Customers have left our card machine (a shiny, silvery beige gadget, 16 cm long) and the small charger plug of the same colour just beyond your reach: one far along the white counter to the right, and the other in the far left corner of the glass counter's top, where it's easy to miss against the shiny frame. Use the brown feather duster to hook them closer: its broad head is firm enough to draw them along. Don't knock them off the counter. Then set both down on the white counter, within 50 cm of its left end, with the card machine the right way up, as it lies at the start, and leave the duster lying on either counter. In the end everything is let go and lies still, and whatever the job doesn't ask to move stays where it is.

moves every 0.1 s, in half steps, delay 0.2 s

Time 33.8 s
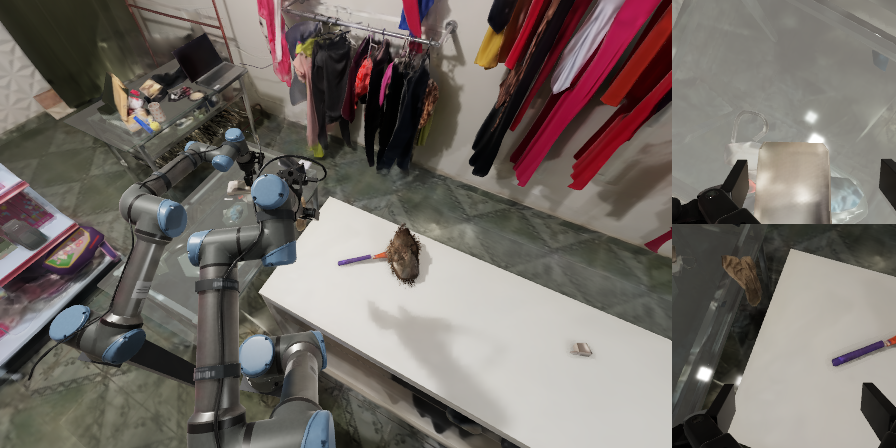C554 R473686393507588547598501483088 L388783526503600503503503400087

L464502505
L492504502
L498506500
L500502500
L500504498
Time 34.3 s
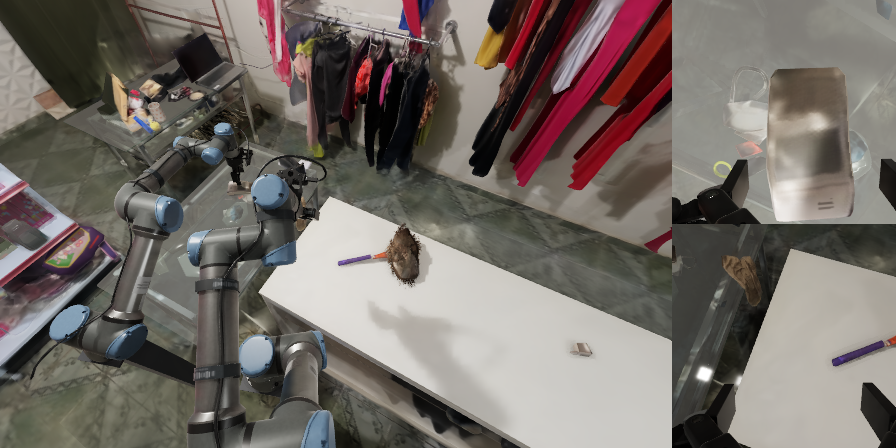C554 R473686393507588547598501483088 L378783528500600500502500400087

hold
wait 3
R502506504500502500500
R507522518498508500500
R516546537496518498500
R524572555494528496500
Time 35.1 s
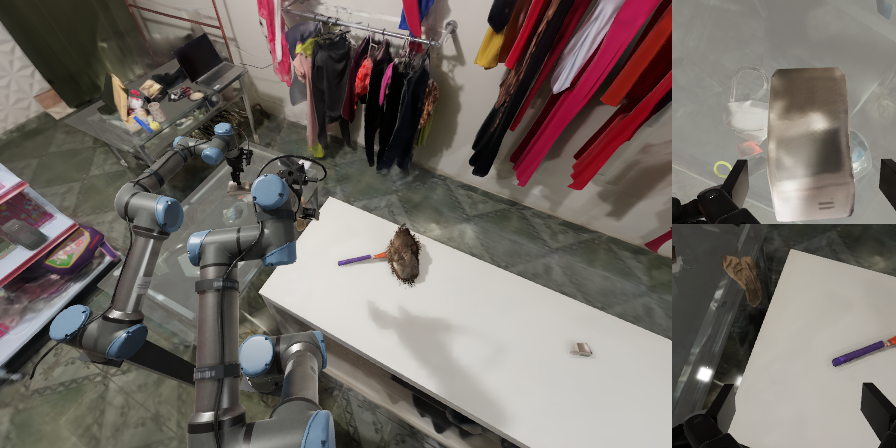C554 R473687394507588546598502481088 L378783528500600500502500400087

R531594565494536494500
R537614571496542492500
R541632570496548490500
R547646566498552488500
R550656556499554486500
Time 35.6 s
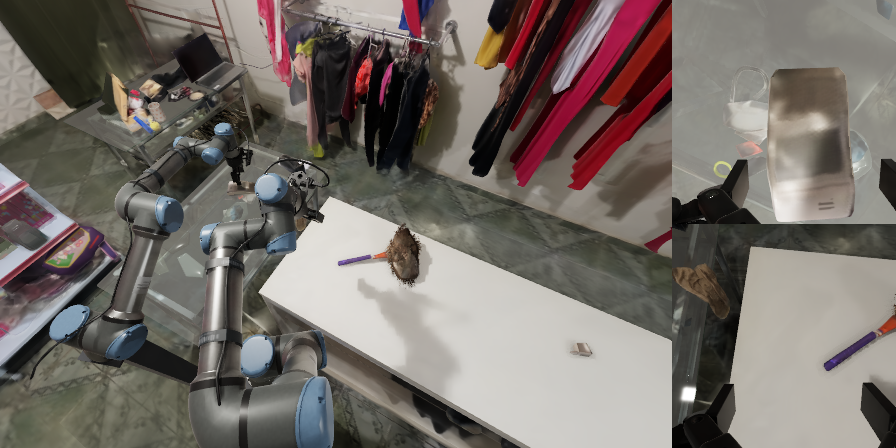C554 R481708408524589538589496454088 L378784528500600500502500400087

R554660542505556484500
R555660528507556482500
R555654512511554480500
R556644496513550477500
R553632482517544477500
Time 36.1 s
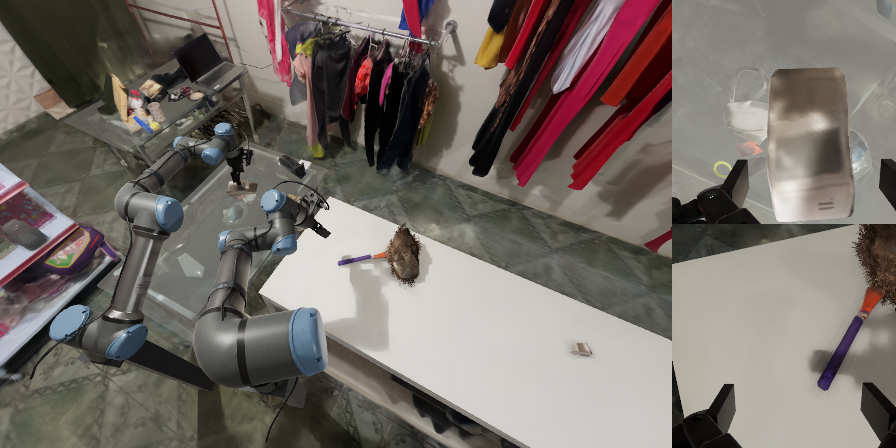C554 R493745417550583525559489420088 L378784528500600500502500400087

R553616474517540477500
R549600466519536477500
R543580464519530479500
R537564463517524481500
R529548469515518483500
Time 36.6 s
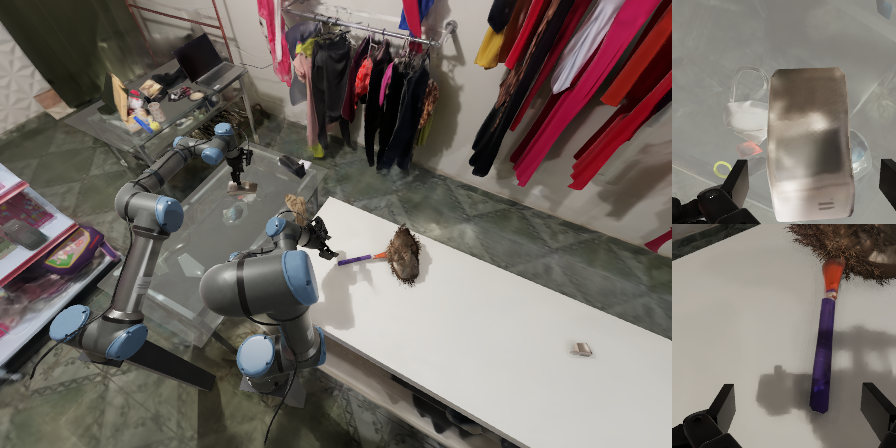C554 R505772410571568517527495404088 L378784528500600500502500400087

R523534475512514488500
R513520483508508494500
R506508492
R502502496
hold
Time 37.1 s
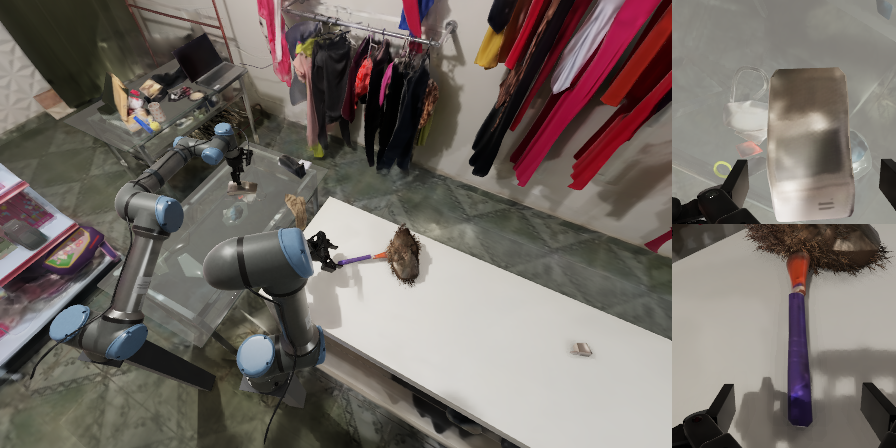C554 R509777406577562515519500402088 L378784528500600500502500400087

hold
hold
R504508500500500498460
R506514500500500498460
R508520500500500500463
R506516500500500500479
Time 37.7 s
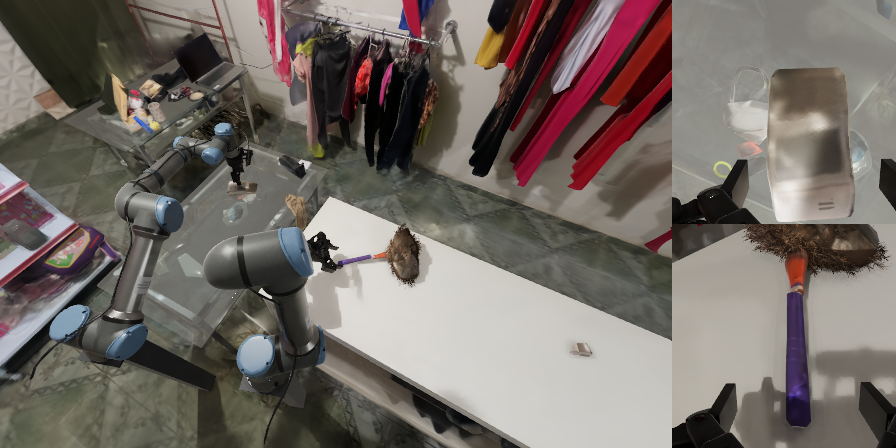C554 R510779406578561515519500402069 L378784528500600500502500400087

R506516500498500500495
R504514500
R506512500
R504512500
R504510500
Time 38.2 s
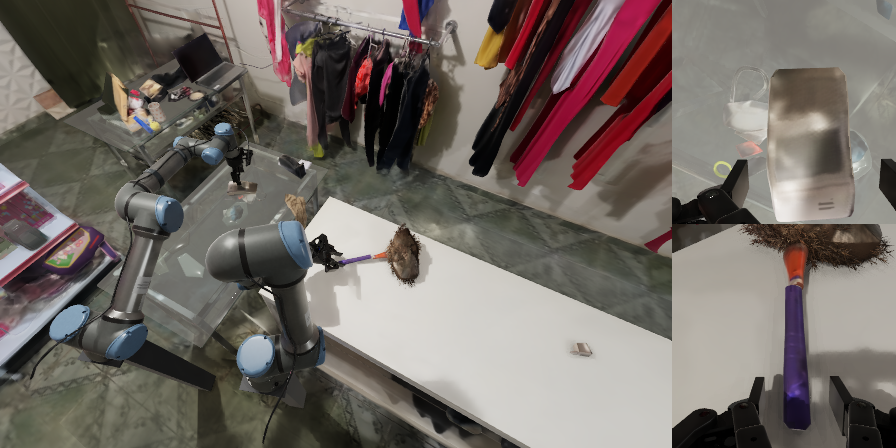C554 R511782406578561515519499402048 L378784528500600500502500400087

R502510500
R502508500
R502508500
R502506500
R502506500
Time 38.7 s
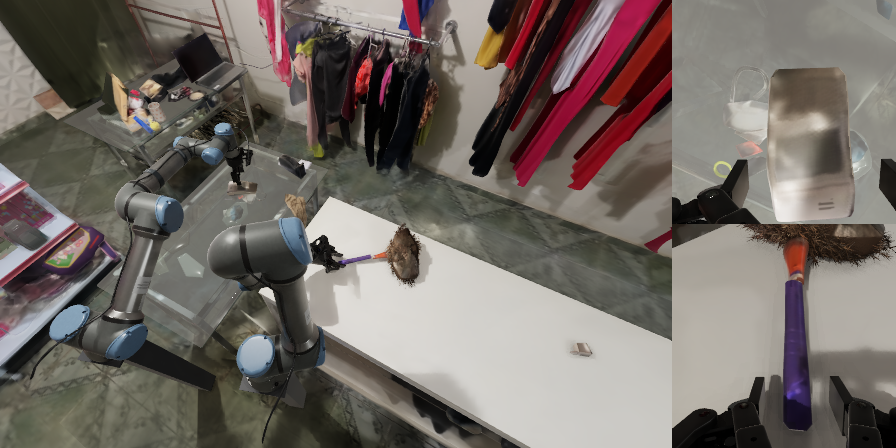C554 R512784406578561515519500402048 L378784528500600500502500400087

R502506500
R502506500
R502506500
R502506500
R502506500
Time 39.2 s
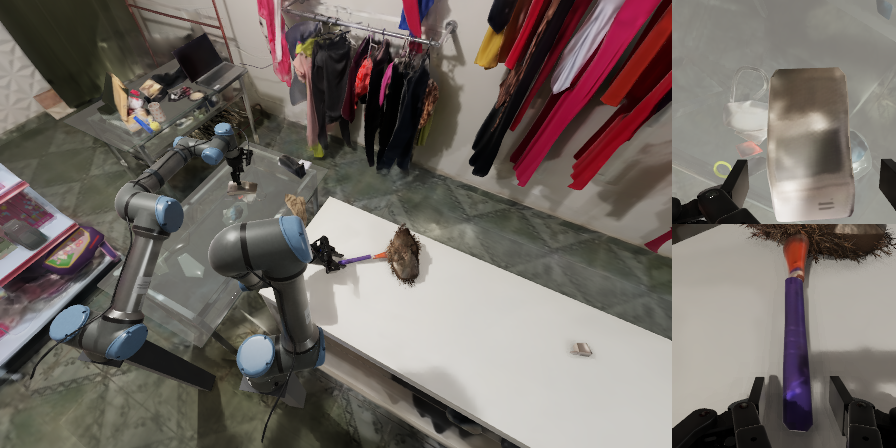C554 R512785406578561515519499402048 L378784528500600500502500400087

R502506500
R502506500
R502506500
R502506500
R502506500
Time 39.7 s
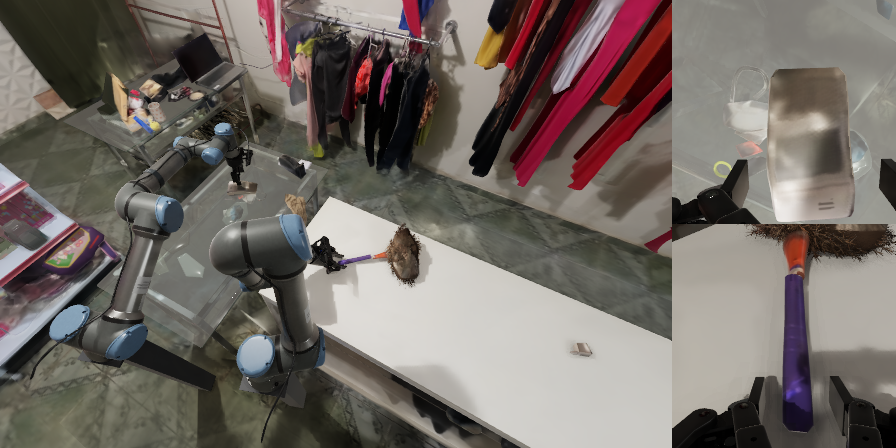C554 R512786406578561515519499402048 L378784528500600500502500400087

R502504500
hold
hold
hold
R500502500500500500460
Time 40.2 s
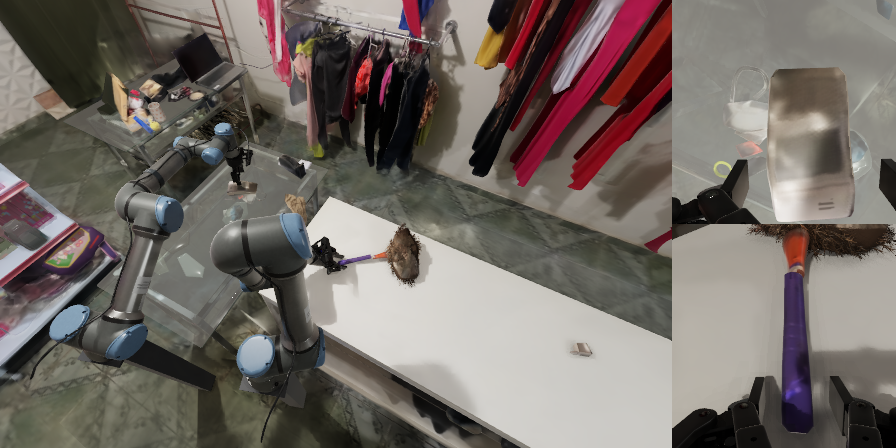C554 R513787406578561515519499402048 L378784528500600500502500400087

R500502500500500500460
R500500500500500500460
R500500500500500500471
R500500500500500500480
R500500500502500500480
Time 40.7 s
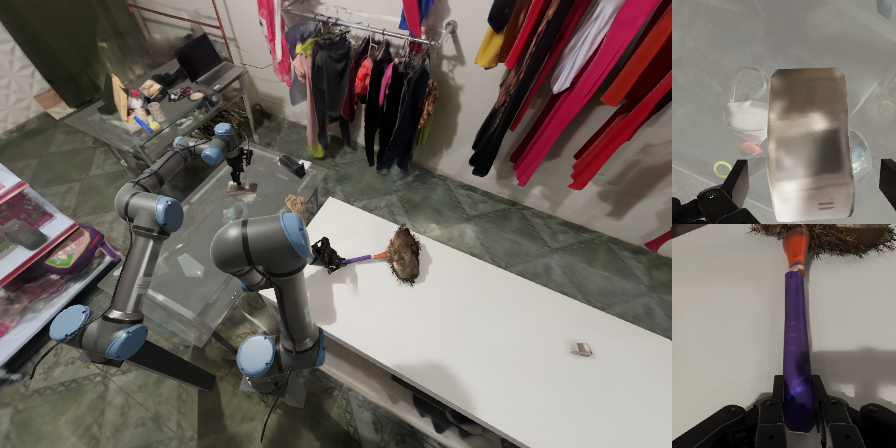C554 R513787406578561515519499402020 L378784528500600500502500400087

R500500500502500500480
hold
hold
hold
hold
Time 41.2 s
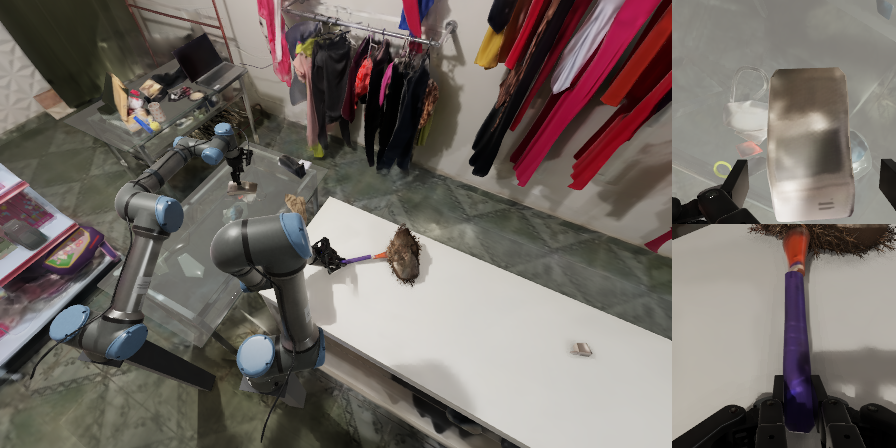C554 R513787406578561515519500402020 L378784528500600500502500400087

R500486500500500498490
R500474500500500494490
R500470500502500494490
R500472502502500494490
R500470500502500494490
R500472502502500492490
R498470502504500492490
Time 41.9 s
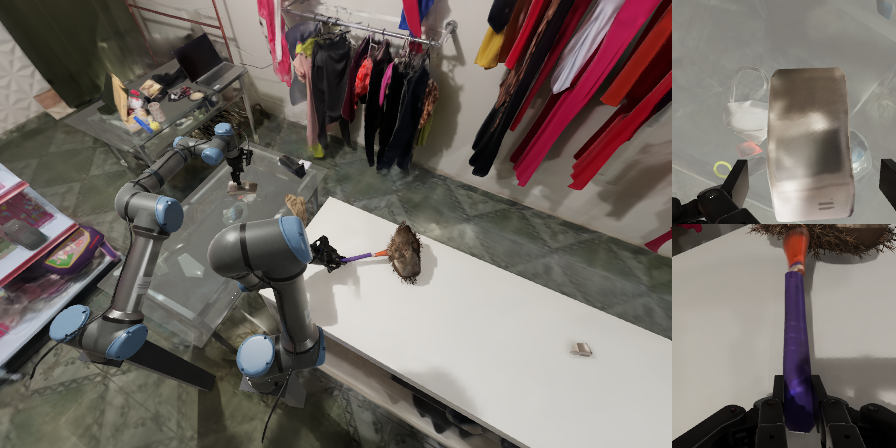C554 R513781406581557515519499402020 L378784528500600500502500400087

R500470500502500492490
R500470500502500494490
R500472502502500494490
R498470502502500492490
R498470502502500492490
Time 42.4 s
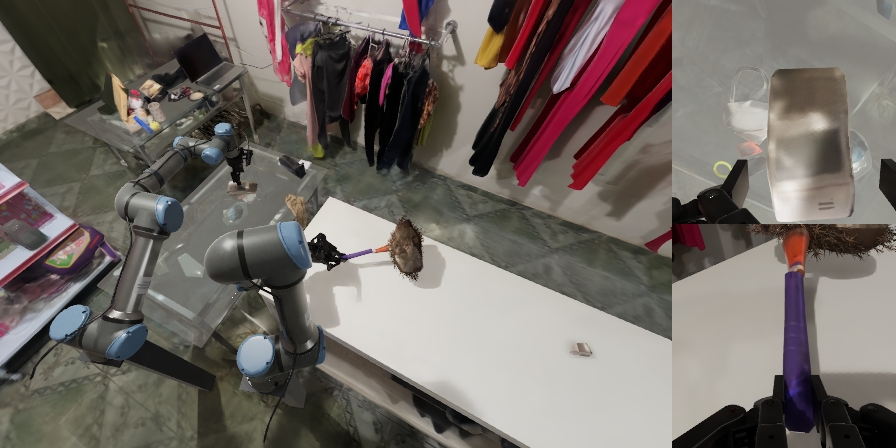C554 R513775406583553515519500402020 L378784528500600500502500400087

R500482502
R500494502
hold
hold
hold
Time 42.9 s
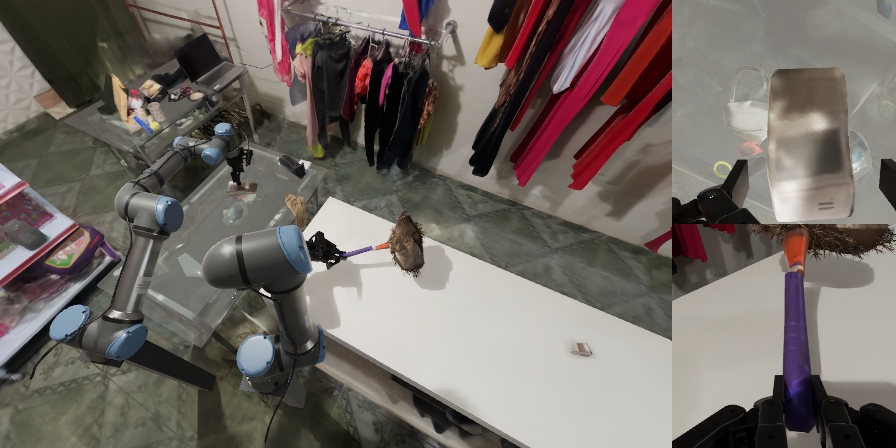C554 R513772406585550516518500402020 L378784528500600500502500400087

R504498504
R516500507498504504490
R537500513496508508490
R561502518493512514490
R585500523493512518490
R611498526493514520490
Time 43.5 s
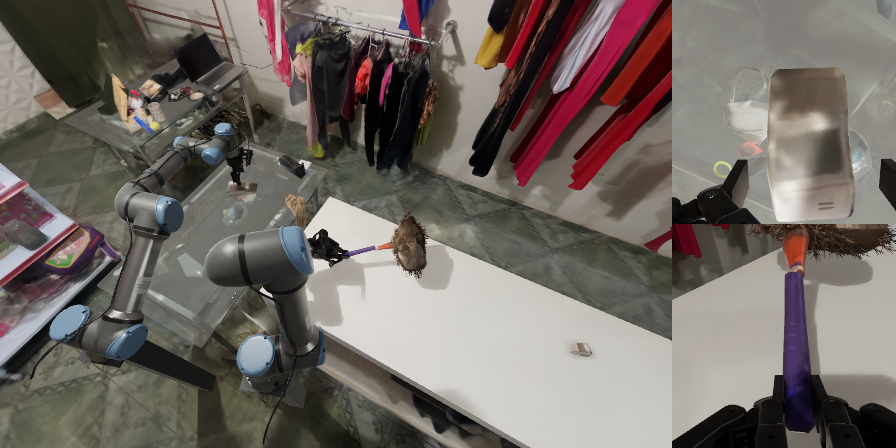C554 R521772408583555510514498401020 L378784528500600500502500400087

R635492525495514520490
R663484519497514520490
R690476506499510520490
R716466489503508518490
R735454469505506514490
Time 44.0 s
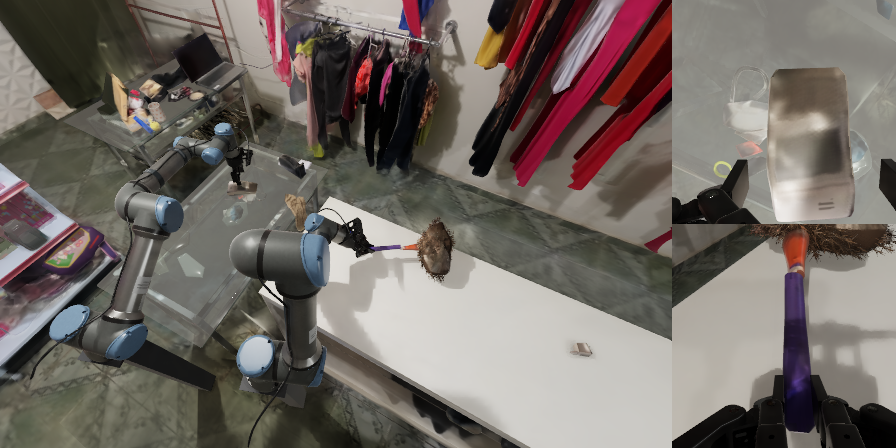C554 R556768412573568501504496400020 L378784528500600500502500400087

R748444444506504508490
R753434414506500504490
R752428386506498498490
R739422364506498494490
R718422351504498488490
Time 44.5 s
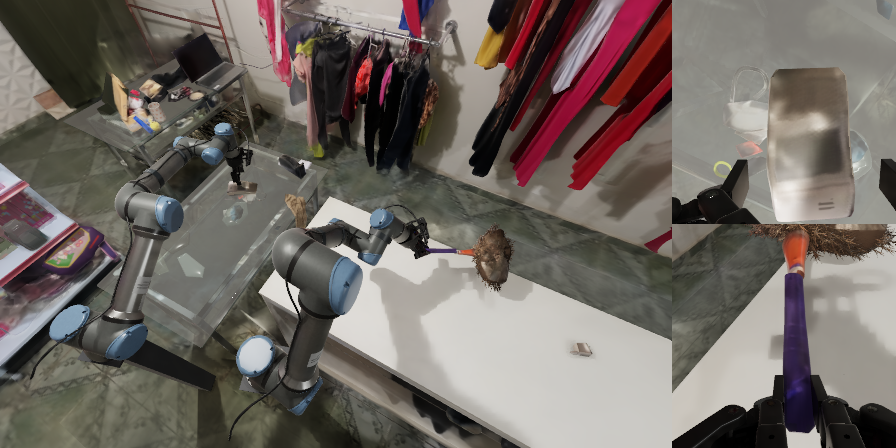C554 R608756398570571502503501400020 L378784528500600500502500400087

R692422342499498486490
R660428347497498486490
R625438363498498488490
R590454394498498490490
R553472432498498494490
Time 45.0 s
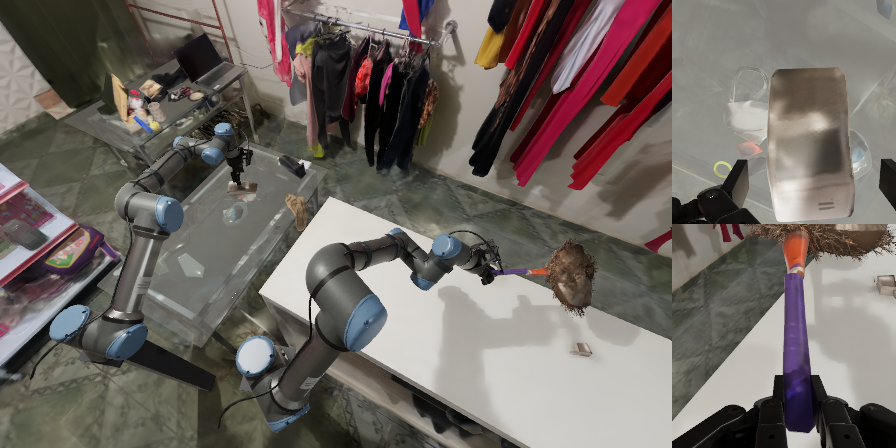C554 R652738362577563504504500400020 L378784528500600500502500400087

R523488471
R506496492
hold
hold
hold
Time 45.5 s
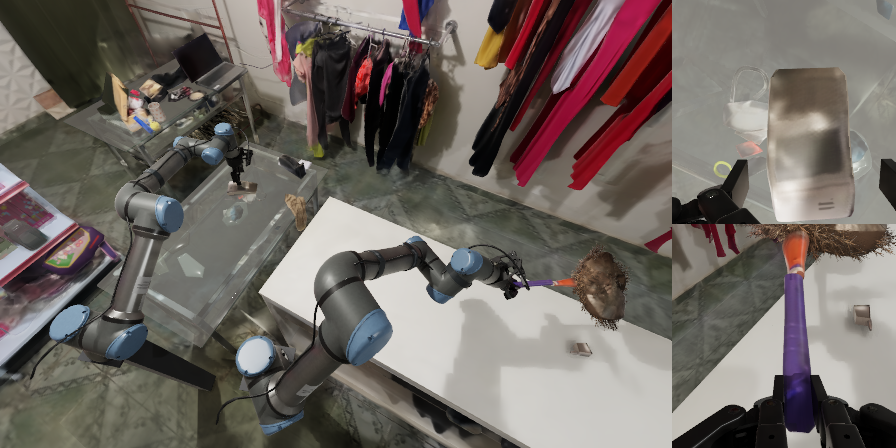C554 R656735356578562504505500400020 L378784528500600500502500400087

hold
R510508492500498502490
R539530466496490506490
R575558427494480512490
R601584384493472516490
R610598347495466516490
R603602322497462514490
R587598312500462510490
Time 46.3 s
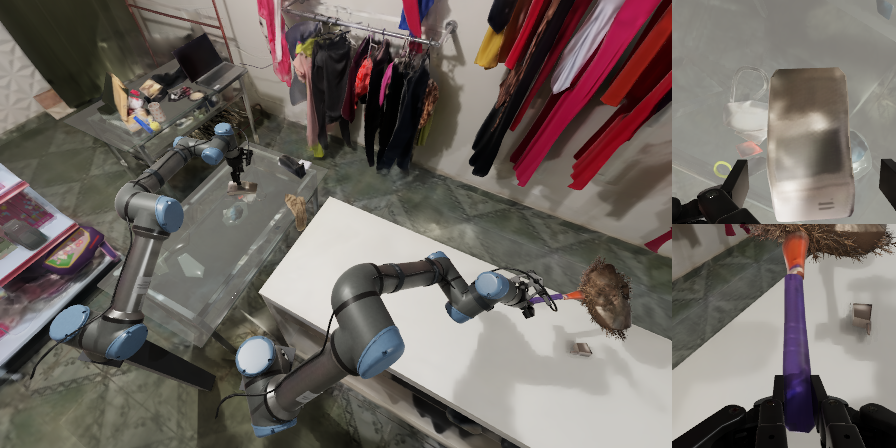C554 R675751333570570516524497403020 L378784528500600500502500400087

R563584319502466506490
R540566348504474502490
R522540399504484500490
R508518456502492500490
R502504490
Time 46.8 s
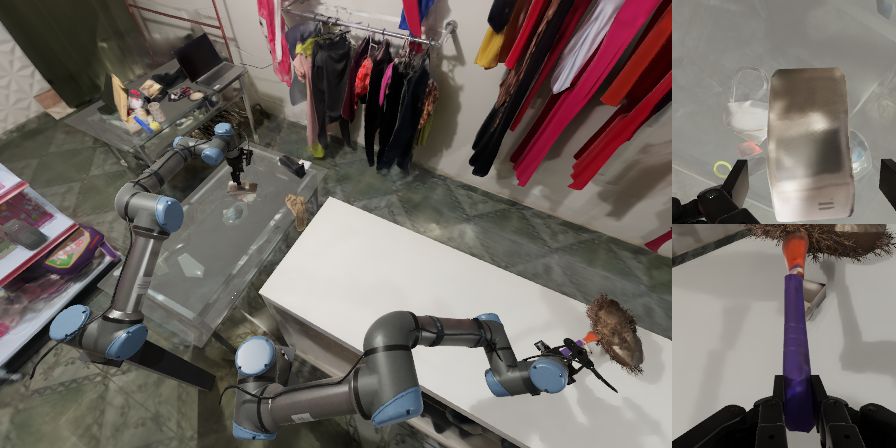C554 R687766300563572531544500410020 L378784528500600500502500400087

hold
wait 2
R500512500
R500524500
R500534500
R492534500
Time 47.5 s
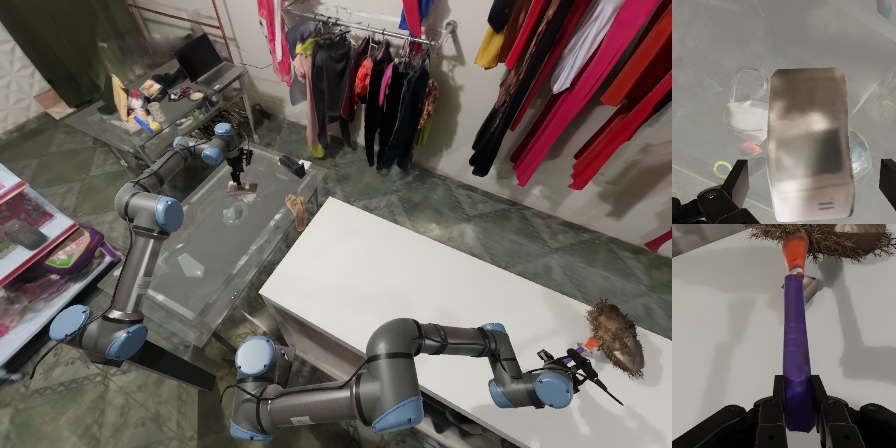C554 R687768299562572532546500411020 L378784528500600500502500400087

R486532499498500502490
R488524498
R484506499
R476498501
R466496501
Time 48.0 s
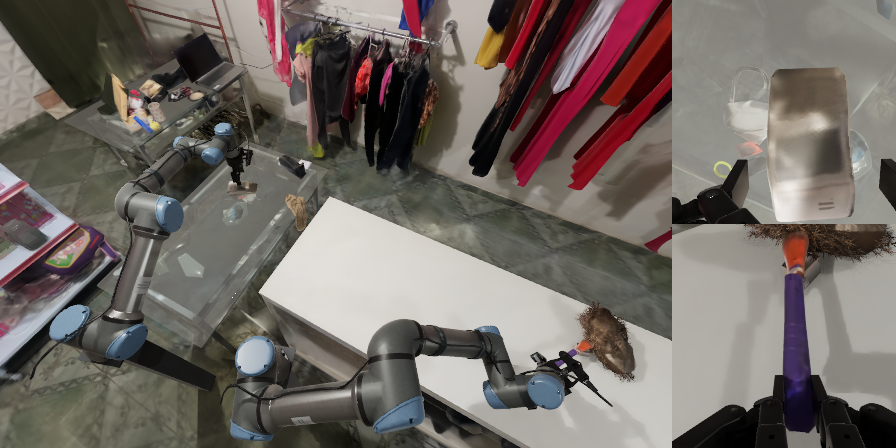C554 R685774298561572531545500411020 L378784528500600500502500400087

R468494501
R468494501
R470494501
R468496501
R468496501
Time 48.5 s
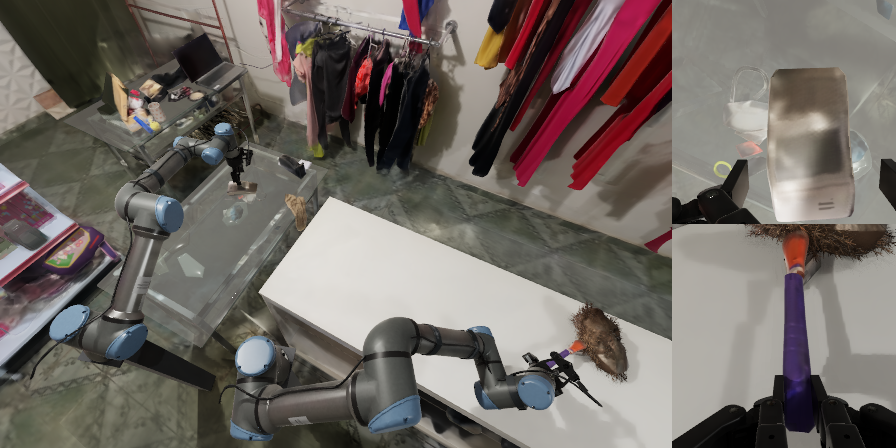C554 R678775298561572531545500411020 L378784528500600500502500400087

R468496499
R468494499
R468494499
R468494499
R468496499
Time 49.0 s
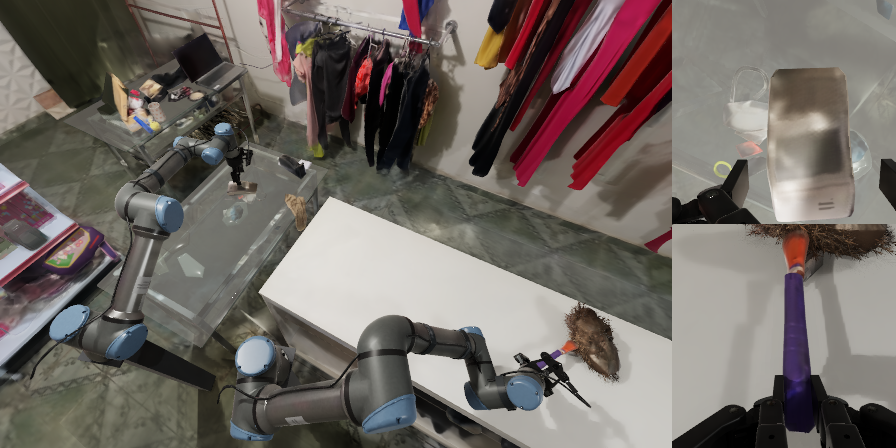C554 R670775298561573531545500411020 L378784528500600500502500400087

R468496499
R468496499
R470494499
R468494499
R468494499
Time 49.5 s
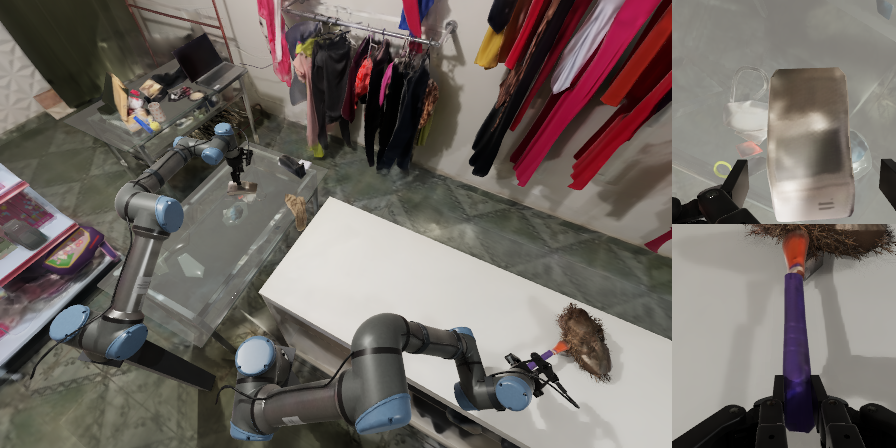C554 R663775298561573531545500411020 L378784528500600500502500400087

R468496499
R470496499
R470496499
R468496499
R468496499
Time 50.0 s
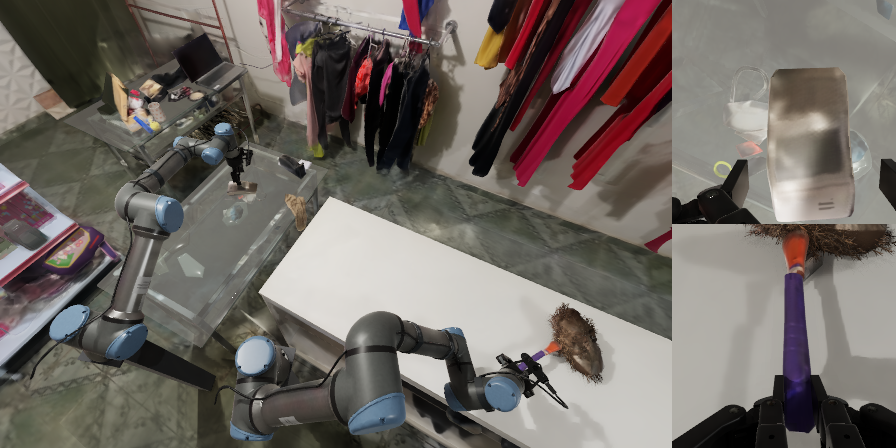C554 R655775297561572531545500411020 L378784528500600500502500400087

R468494499
R468494499
R468496499
R468496499
R468496499
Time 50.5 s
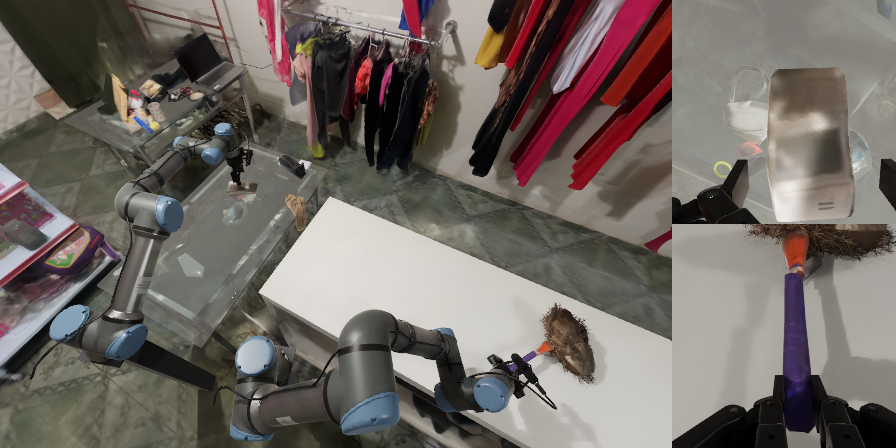C554 R648774297561572531545500411020 L378784528500600500502500400087

R468496499
R468496499
R468496499
R468496499
R470496499
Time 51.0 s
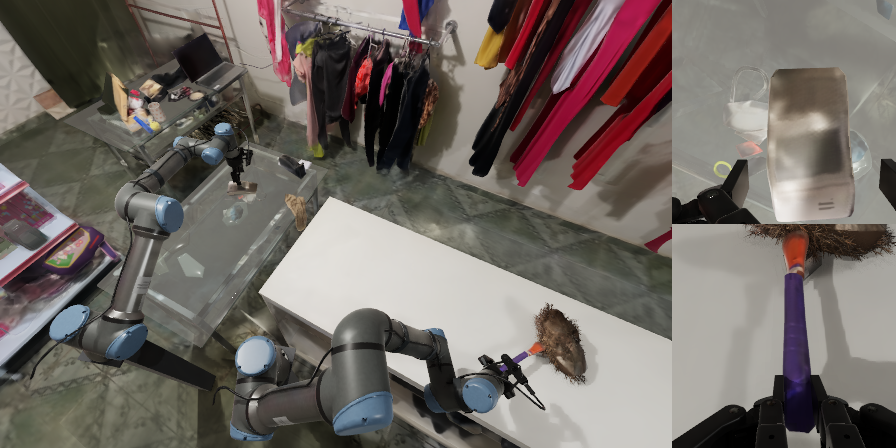C554 R640774297561572531545500411020 L378784528500600500502500400087

R468496499
R468496497
R468496497
R468496499
R468496499
